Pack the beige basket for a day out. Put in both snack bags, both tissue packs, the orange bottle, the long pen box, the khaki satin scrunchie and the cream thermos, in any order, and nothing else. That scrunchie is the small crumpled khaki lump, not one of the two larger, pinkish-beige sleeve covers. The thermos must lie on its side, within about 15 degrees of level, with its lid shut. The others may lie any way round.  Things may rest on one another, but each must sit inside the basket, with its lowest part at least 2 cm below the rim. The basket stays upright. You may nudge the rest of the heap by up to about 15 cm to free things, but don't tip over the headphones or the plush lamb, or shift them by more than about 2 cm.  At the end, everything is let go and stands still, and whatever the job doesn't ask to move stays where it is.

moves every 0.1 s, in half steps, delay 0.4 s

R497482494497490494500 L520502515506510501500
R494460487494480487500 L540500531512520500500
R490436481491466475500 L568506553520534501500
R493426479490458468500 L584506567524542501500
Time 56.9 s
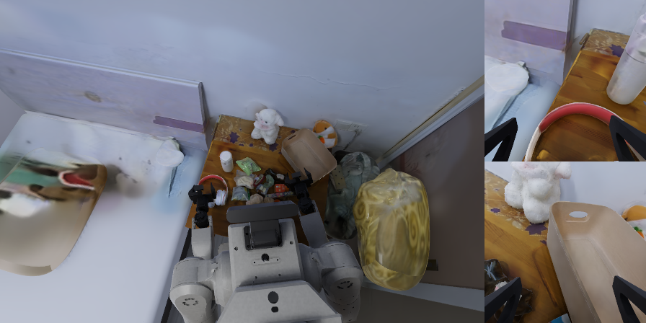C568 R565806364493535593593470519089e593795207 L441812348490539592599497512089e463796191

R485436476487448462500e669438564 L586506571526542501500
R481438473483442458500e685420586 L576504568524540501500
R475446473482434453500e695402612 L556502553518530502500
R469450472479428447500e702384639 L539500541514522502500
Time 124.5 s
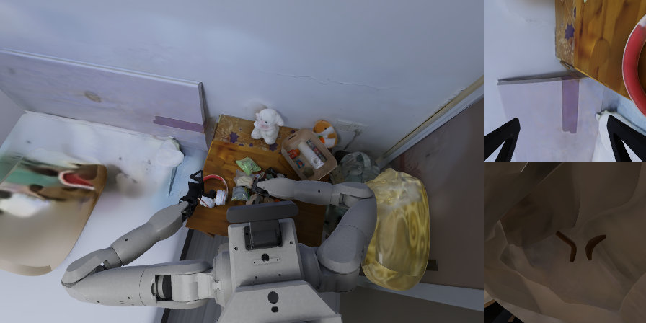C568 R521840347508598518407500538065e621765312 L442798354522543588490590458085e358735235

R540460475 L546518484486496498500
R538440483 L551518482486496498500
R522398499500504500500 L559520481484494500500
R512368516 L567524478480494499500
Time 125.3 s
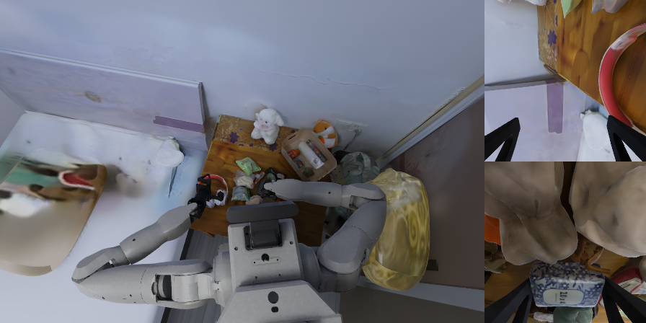C568 R529826341509598516408502538065e629758310 L452804349517555582491583446085e362745238

R603478612502546498500 L582530470478494497500
R602490616504544499500 L575524477480494499500
R603508608500540498500 L570516489484492498500e593606482
R602516602500536498500 L571522481482490496500e612616460
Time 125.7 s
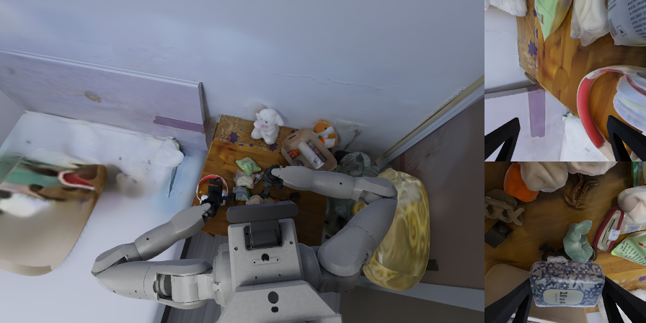C568 R536804351509598515415500552065e635748313 L465809344513567573495574433085e370759243

R594518599500532500500 L572542461474492497500e604600461
R589516594500526500500e508480503 L565540462476494497500e593580469
R568514569500518500500e503482506 L553524481484494496500e577560482
R550506553502512498500 L542516489490496497500
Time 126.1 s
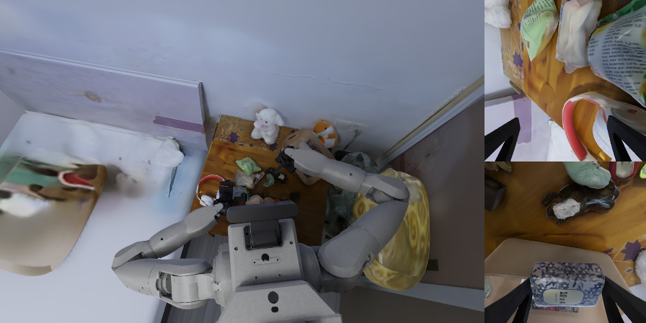C568 R555804373514598513433500574065e641741312 L478811342510574566497567426085e382773245

R521498529502506500500 L519510494
R506496513 L502504500e515510494
R499496504 Le509506491
R498496504
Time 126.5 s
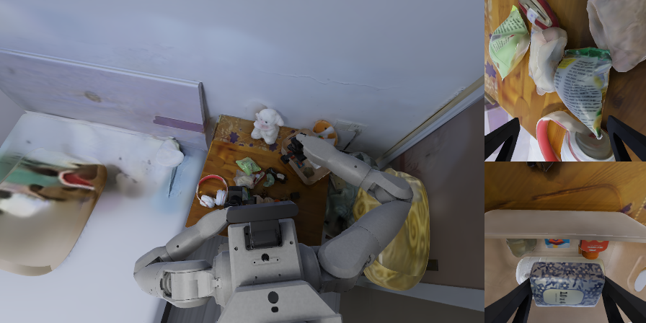C568 R573808389517598510446501584065e642739312 L490818335509583555502555417085e398787240

R498496504 L504506497
R499496504 L502506496
R499496504 L500504498
hold
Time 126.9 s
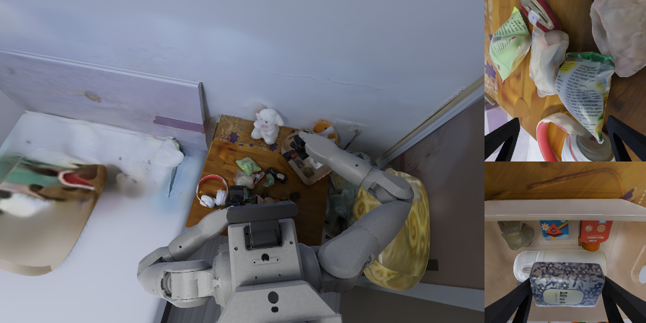C568 R574808390517598510448501585065e642738312 L489817336508583556502556417085e400789240

hold
hold
hold
R500528500 L501526506500504500500
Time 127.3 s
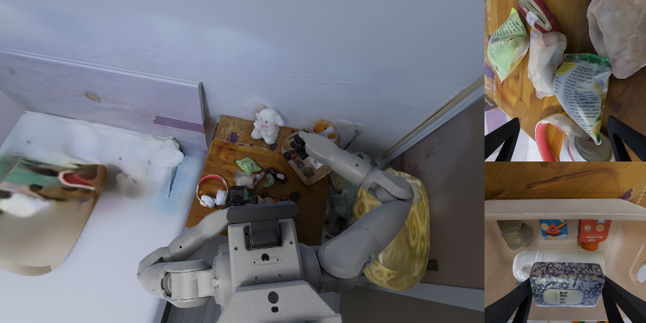C568 R574808391517598510448501585065e642738312 L489818336508583555502555417085e400789240

R498554500 L502552512500508500500
R498570498 L500562512e544528455
R500572488 L499550510e555532451
R499558492 L505536507
R501534496 L513528496
R500528498 L504516501e536518472
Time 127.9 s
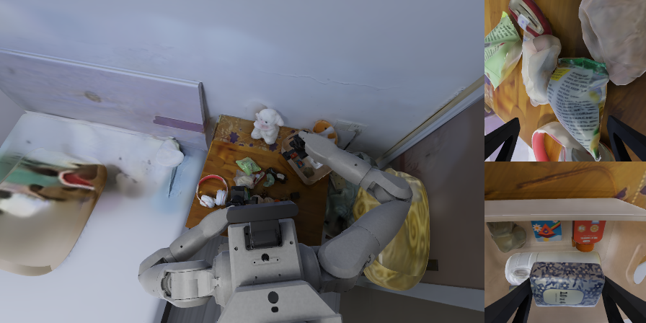C568 R573811393516598512448498585065e641739312 L490824337510583555498555417085e402790237

R502526498 L497508508e543518467
R502528498 L504510502
R501526494 L513518490
R501524494 L502512500e527510481
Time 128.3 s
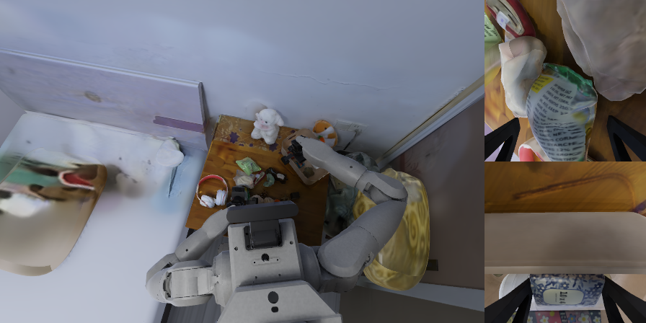C568 R573821391516598510448500585065e640743312 L490831338510584554498554416085e409794231

R501522496 L498504502e531512478
R501522496
R501522496 L507504493
R501516496 L502500498
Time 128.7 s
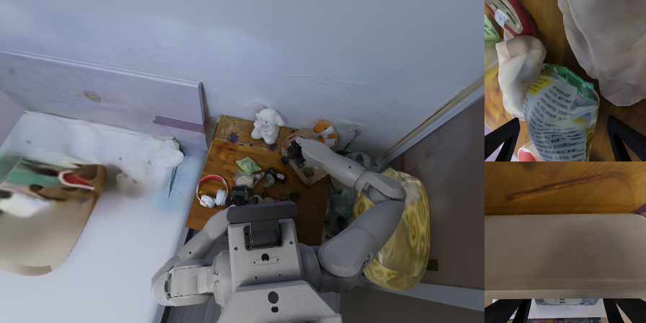C568 R573824392516598511448499585065e639744312 L490833339510583554498555416085e415796227

R501510496 Le513504492
R501506496 Le513504492
R501506496
R501504496
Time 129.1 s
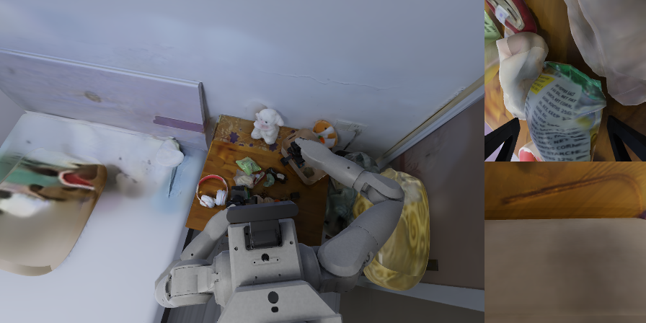C568 R573827392516598511448500585065e638745312 L490833340510583555499555417085e418798224

hold
hold
hold
R500502500500500500514 L500500500500500500494
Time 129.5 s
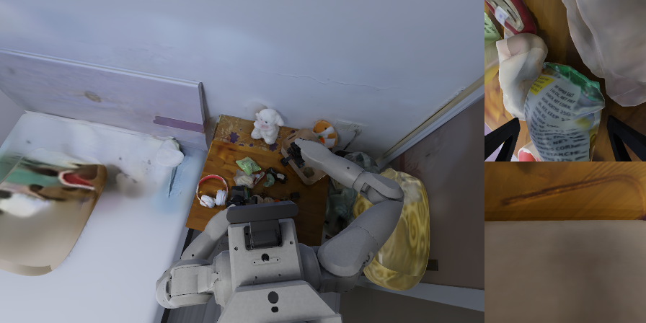C568 R573828391517598510448500585065e638746312 L490833340510583555499555416085e420798223

R500502500500500500512 L500500498500500500494
R500500500500500500508 L500500500500500500488
L500500500500500500488
L500500500500500500488
L498500500500500500488
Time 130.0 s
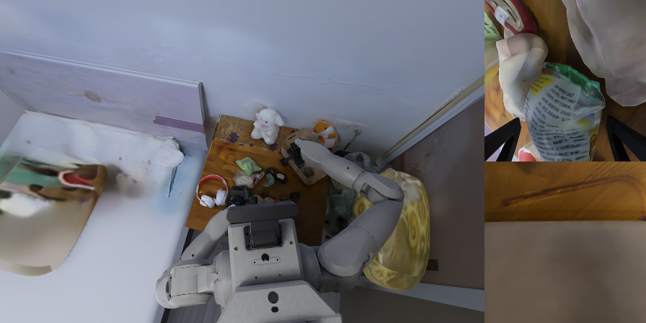C568 R573828391517598510447500585072e638746311 L490833340510583555499555416081e420798223

L498502500500500500488
L498502500498500500488
L500500500498500500494
L500500500500500500494
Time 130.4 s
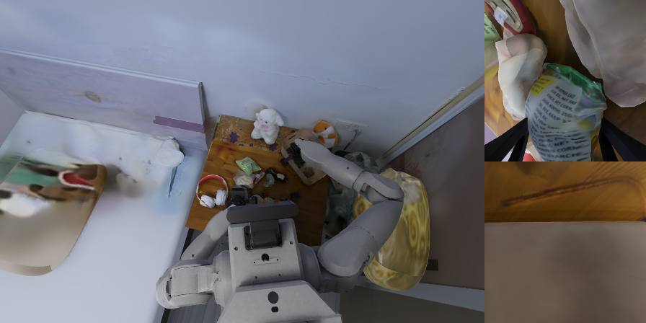C568 R573828391517598510447500585076e638746311 L490833340510583555499555417061e420798223

R502472500 L501472490500500500494
R502444500 L501442480500500500504
R501404490500496500500 L502398470
R509372489504494501500 L504372466e505502495
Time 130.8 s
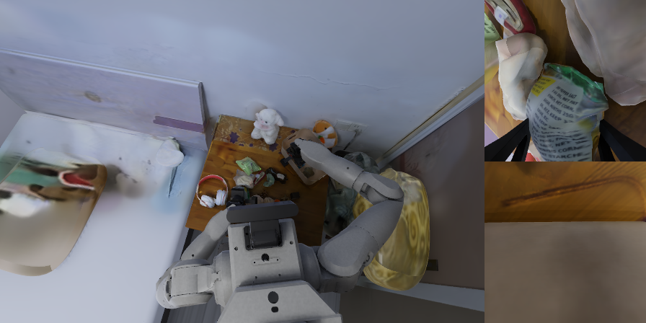C568 R573828391517598510447500585076e638746311 L490833339510583554499555416061e419798223

R519366464506486499500 L533362476502510500500e531516522
R528380437506480499500 L561362494502516498500
R539414402504470497500 L604396521500526498500
R547440383505466495500 L617418559504528501500e590528632
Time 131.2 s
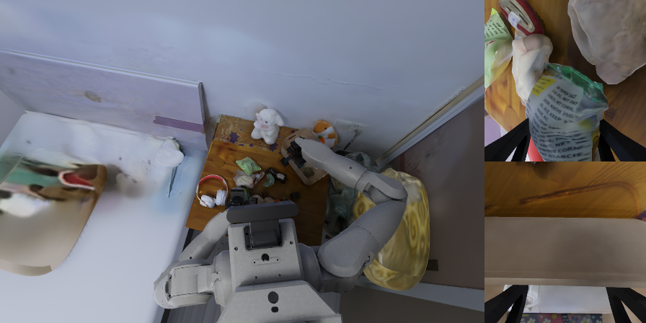C568 R573818389517598509445501584076e641742310 L490821334509585552498553415061e418798224

R553468368507462495500 L633452580502532500500e603522638
R552480358507458495500e577434371 L649476584498536500500e607512641
R553490356505458495500e569432368 L654488588498538500500e603498640
R544496381503466494500e552442390 L599490565500524502500e564494599
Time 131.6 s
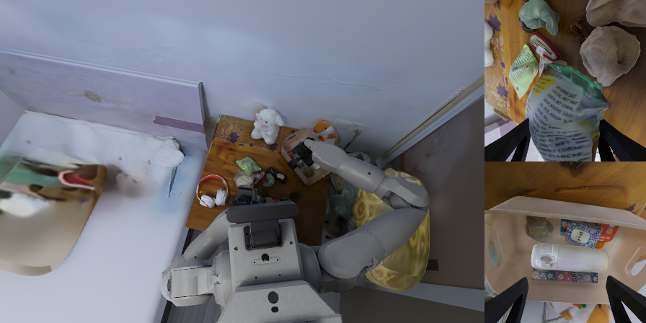C568 R576797376515597516433498574076e653731301 L502800332515586549488551415061e426801235

R541496384503468494500e546436391 L599492565498524502500e562486595
R534496410502476496500e533446414 L561494540500516500500
R533494416502478496500e527444415 L583502547498520500500
R526494435502482496500 L554494531500512500500
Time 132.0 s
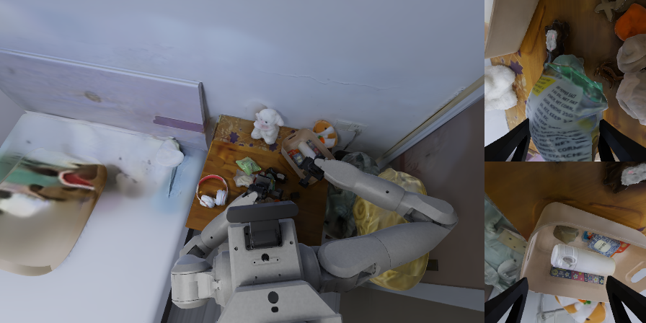C568 R584793354513596524417497555076e665720282 L527797347525587543469549419061e443803258

R534496410502476496500 L583502547498518502500e545476576
R536492396504468497500 L607494562500526502500e556462596
R547494371505462495500e509378368 L633500581498534504500e576448617
R546496379503468494500e501380383 L642490591500534502500
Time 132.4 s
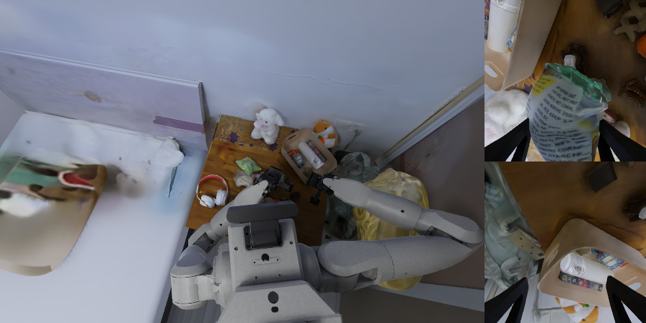C568 R589793337511595528409499541076e670709265 L540799354529588537458547422061e452800271

R538496394503472494500e495388401 L642488585498534500500
R526498423499482496500e492420434 L636492574498534500500e588422604
R518498454497492496500e494454465 L628494569496532501500e578412601
R510500483 L595496559498526504500e558420586
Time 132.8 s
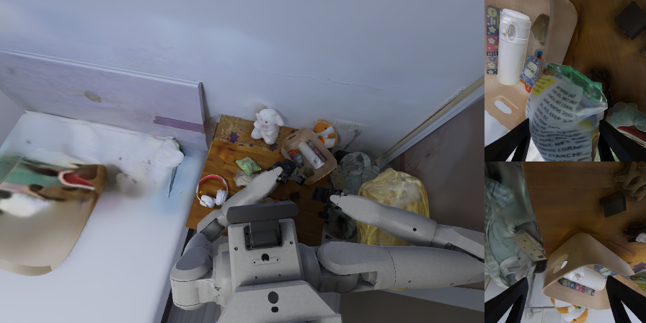C568 R593793326507594533404498526076e672699252 L558800364533589531446545429060e462795285

L577490560500518502500e554426569
L544484534502508500500
L517488510
L504502497
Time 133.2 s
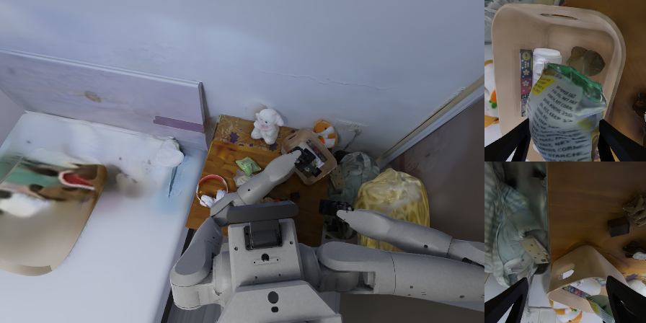C568 R598792314506594533401500517076e671687241 L581801375538590520431542441060e477783300

L498506498
L498504498
hold
hold
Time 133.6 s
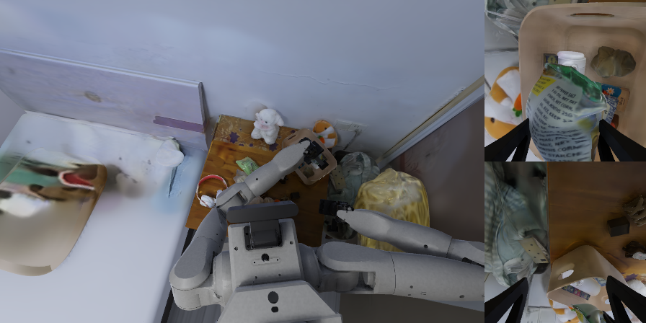C568 R597792314506594534401500517076e671687241 L589798382540590519428543445060e483775308

hold
hold
L496522498
L493544495
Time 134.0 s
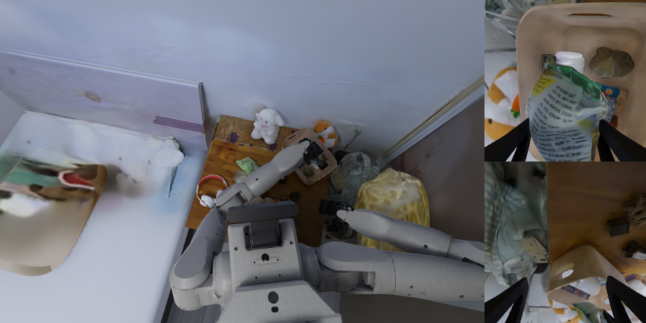C568 R597792314506594534401500516076e672687241 L589798382539590519428543445060e483775308

L491558495
L492558497e477500505
L496542501e478492515
L493520507
L492504519
L497510510
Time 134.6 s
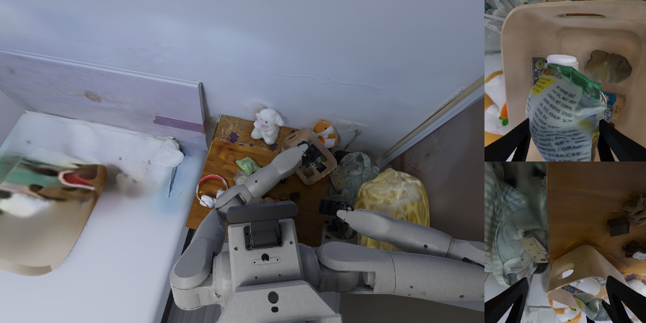C568 R597792314506594534401500516076e672687241 L589808379540590518428543445060e481777307

L499514504e491492511
L499514504e488488515
L495512505
L494504513
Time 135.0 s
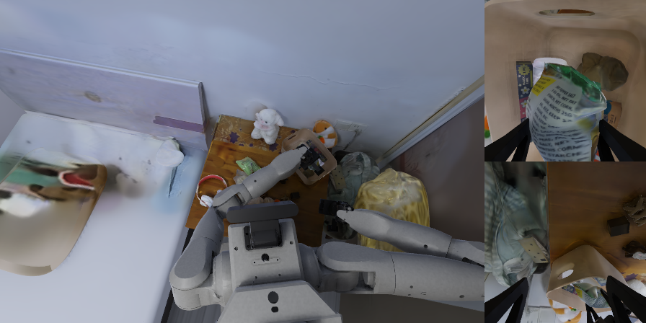C568 R597792314506594534401500516076e672687241 L588812379539590518428542445060e479777308

L497508510
L499508506
L499504506e493490511
L499500504e492490513
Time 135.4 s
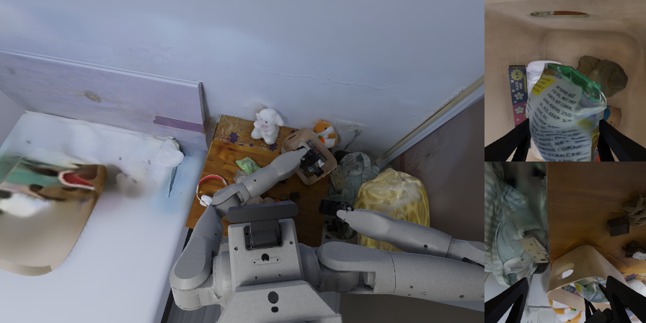C568 R597792314506594534401500516076e672687241 L589816379539590517428542445060e477776309

L497498506
L496492512
L499492508
L499496504
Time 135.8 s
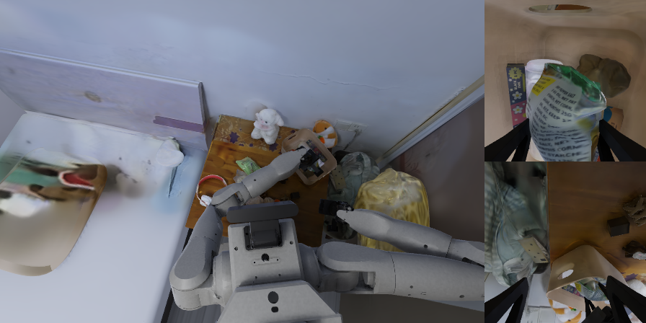C568 R597792314506594534401500516076e672687241 L589818378539590517427542446060e477775310

hold
hold
hold
L500500500502500500514
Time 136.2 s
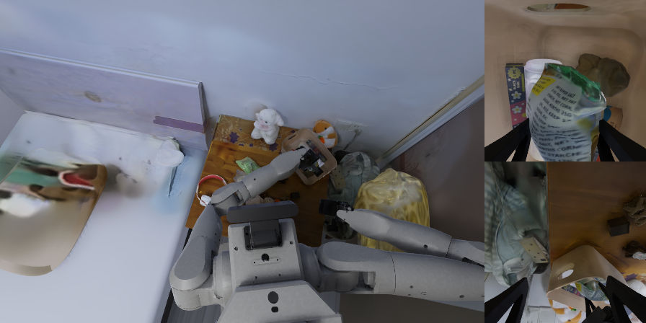C568 R597792314506594534401500516076e672687241 L589817379539590518428542445060e476775310

L500500500500500500512
L498500502500500500509
hold
hold
hold
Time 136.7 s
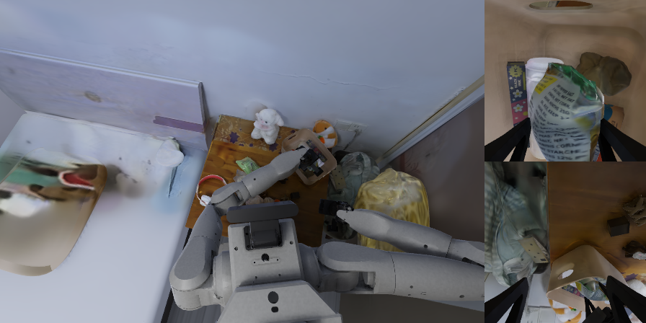C568 R597792314506594534401500516076e672687241 L588817380539590518428543445067e476775310

L491476493
L479450489
L457424492
L439410500
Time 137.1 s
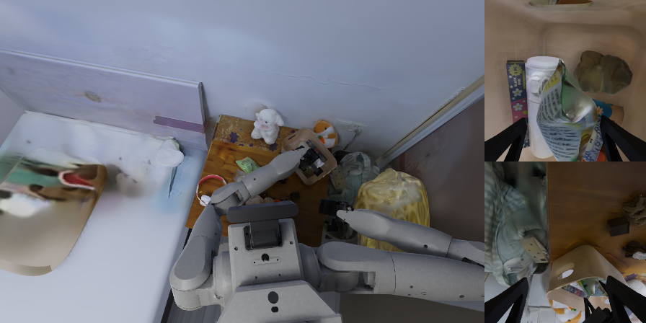C568 R597792314506594534401500516076e672687241 L588817380539590519428543445071e475775311

L401446503504496501500e399496513
L370488504506494501500e375508496
L351524499504496502500e366520475
L390532496e405520474
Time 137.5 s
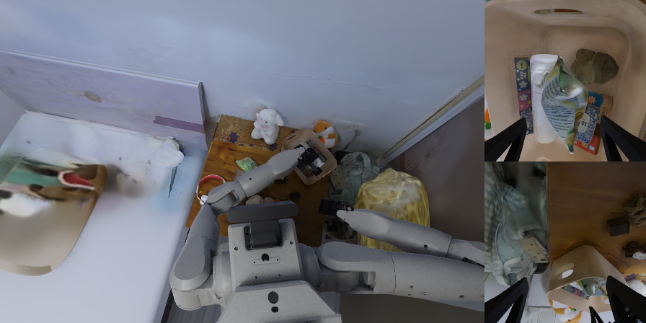C568 R597792314506594534401500516076e672687241 L583807378539590518428542446071e470775312

L390536494500496502500e408520466
L388530492502496500500
L422516492
L405528498502498500500
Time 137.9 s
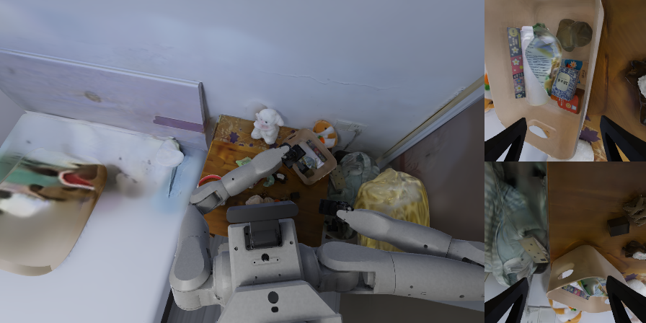C568 R597792314506594534401500516076e672687241 L563802379539590522429544446071e451775312

L392530494502498500500
L366532491502498500500
L345544496502494502500
L349546497504494502500
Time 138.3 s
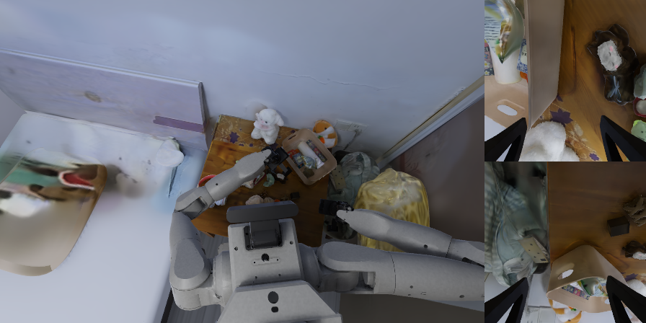C568 R597792314506594534401500516076e672687241 L543808379537589525430545445071e432778304

L362542490
L376536488502498500500
L406526492
L432518493
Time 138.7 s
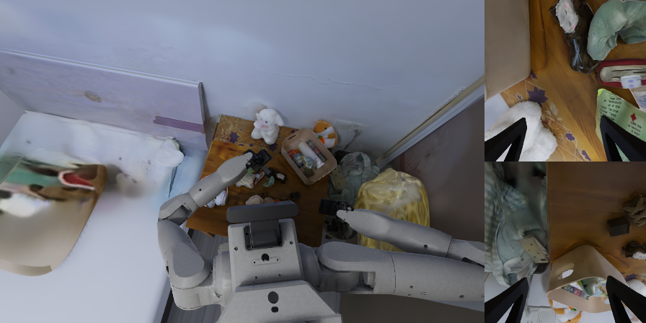C568 R597792314506594534401500516076e672687241 L521812379537589528431546445071e417777296

L470510494
L497500496e499506490
L505498495
L509500495
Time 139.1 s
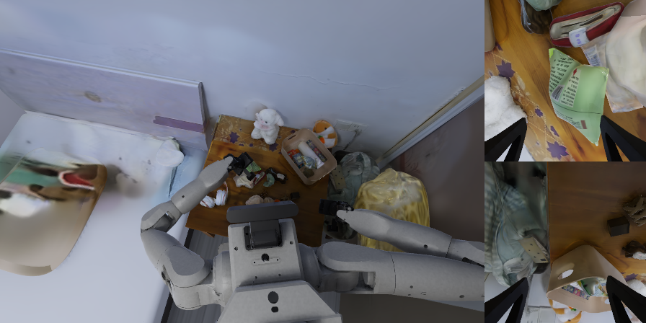C568 R597792314506594534401500516076e672687241 L499819378536588530432547444071e402775286

L507502495
L506500497
L504500499
hold
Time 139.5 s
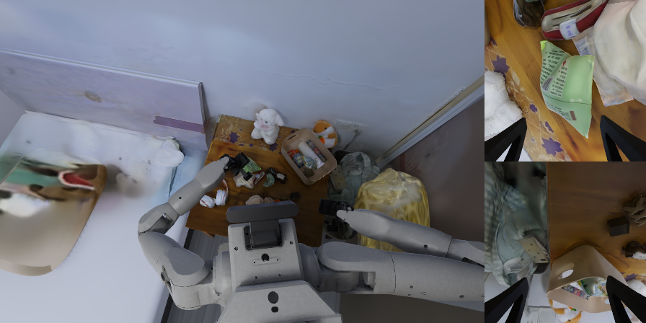C568 R597792314506594534401500516076e672687241 L496819378537588530432547444071e400775284

hold
hold
hold
L507524507500498500516
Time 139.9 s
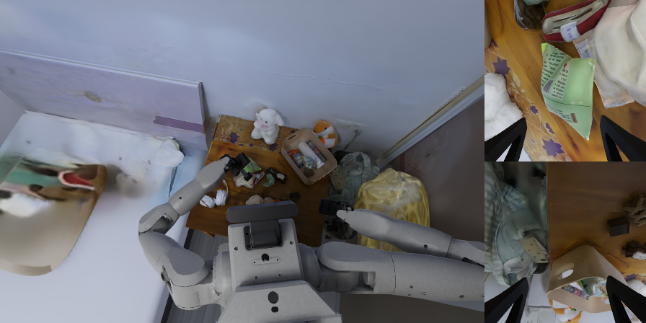C568 R597792314506594534401500516076e672687241 L497819377537588530432547444071e400775284

L515542512500496500516
L517544510500498500510
L514542504
L509532509
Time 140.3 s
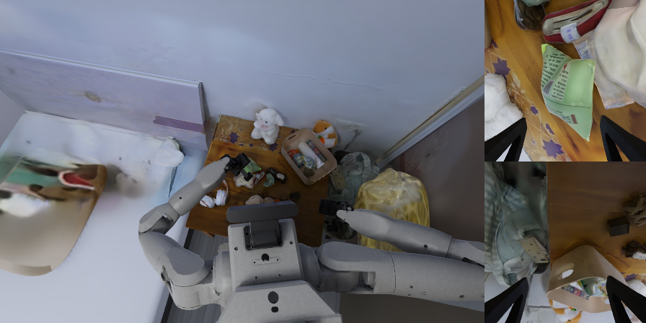C568 R597792314506594534401500516076e672687241 L497819377537588530432548444075e400775284

L507526511
L507522509
L507518505
L503512504
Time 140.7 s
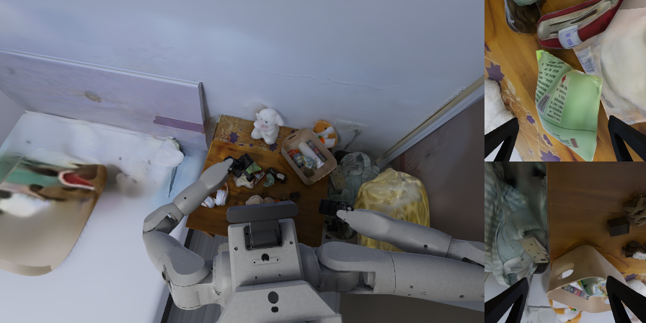C568 R597792314506594534401500516076e672687241 L500826379537588530432548444087e404778285

L503512504
L503514504
L503518504
L504516502
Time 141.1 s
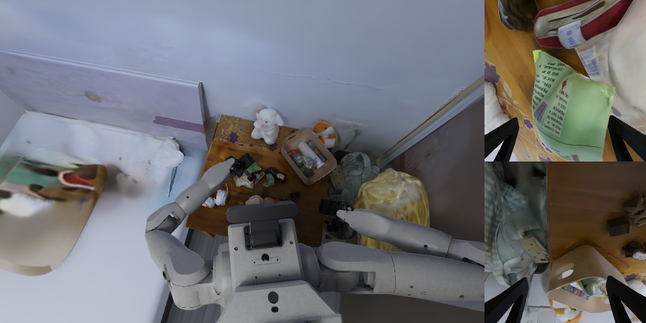C568 R597792314506594534401500516076e672687241 L502829380537588530432548444087e406779286

L502510502
L500506500
hold
hold
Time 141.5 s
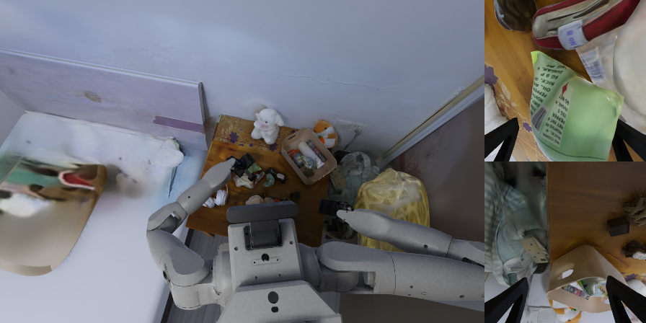C568 R597792314506594534401500516076e672687241 L502831381537588531432548444087e407779286

hold
hold
hold
hold
L500500500500500500494
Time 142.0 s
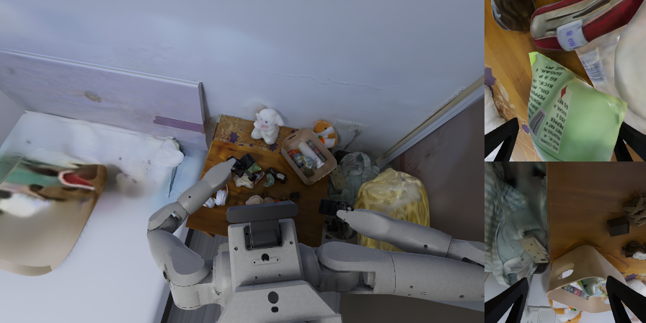C568 R597792314506594534401500516076e672687241 L503832381537588530432548444087e408780286

L500500502500500500494
L500500500500500500488
L500500500500500500488
L500498500500500500488
L500498500500500500488
L500500500500500500488
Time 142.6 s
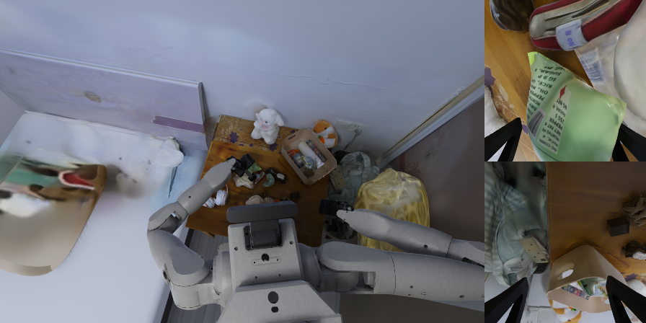C568 R597792314506594534401500516076e672687241 L503833381537588530432548444079e408780286

L500500500500500500488
L500498500500500500488
L500500500500500500494
L500500500500498500494
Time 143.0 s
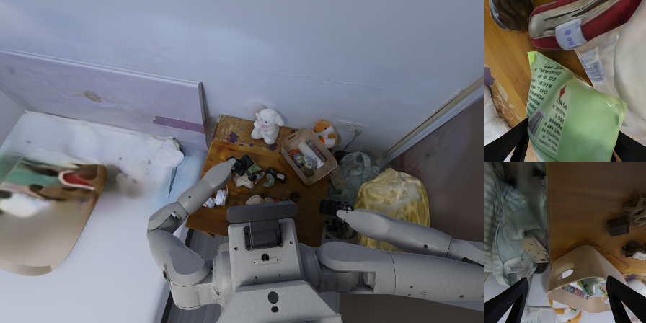C568 R597792314506594534401500516076e672687241 L503833382537588530432548444062e408780286

L489472491500500500494
L478444481500500500504
L463400471
L453374472
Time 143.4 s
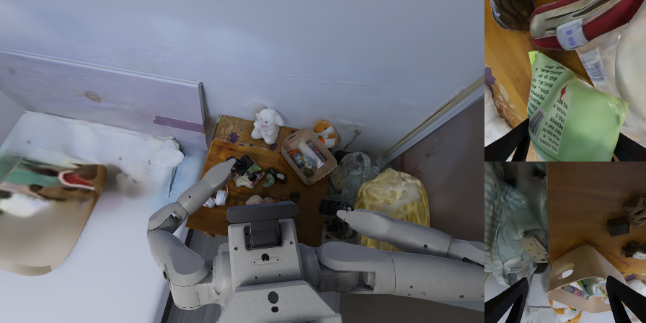C568 R597792314506594534401501516076e672687241 L503833382537588531433548444060e407779286

L494364487
L535366507502502500500
L593404528502506496500
L587446529503504494500
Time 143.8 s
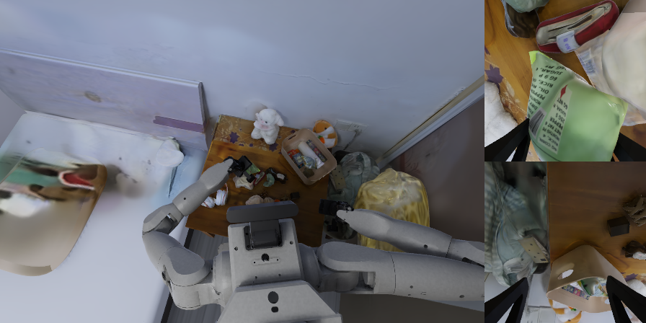C568 R597792314506594534401501516076e672687241 L499822376537589529432546443060e403777285

L595474532502504496500
L562494522
L576498534e577512542
L567490531e566510533
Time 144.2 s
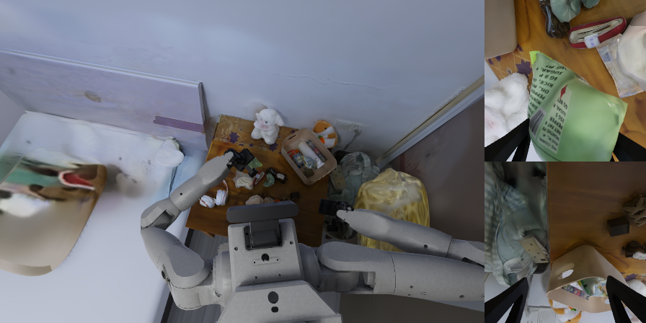C568 R597792314506594534401501516076e672687241 L509798378538588530431548446060e405773293

L590490540500502498500
L571492531
L582492541
L565494528
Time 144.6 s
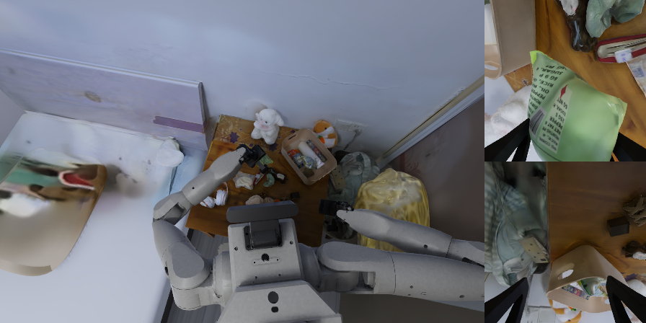C568 R597792314506594534401501516076e672687241 L519800382537589528430546446060e416774300

L584496537502502500500
L569494527
L586494537500504498500
L567492527
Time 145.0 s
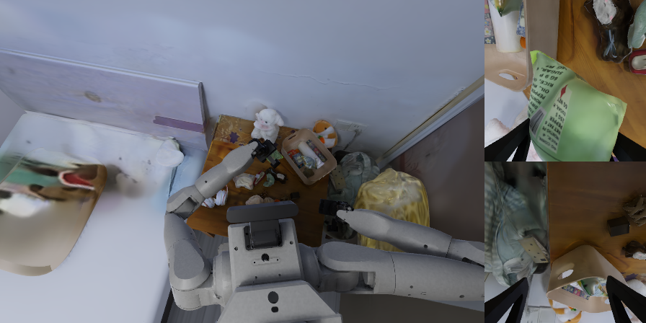C568 R597792314506594534401501516076e672687241 L534800389537589527430546446059e431774307

L582494537
L567492525
L590494538502502500500
L613494545502504498500
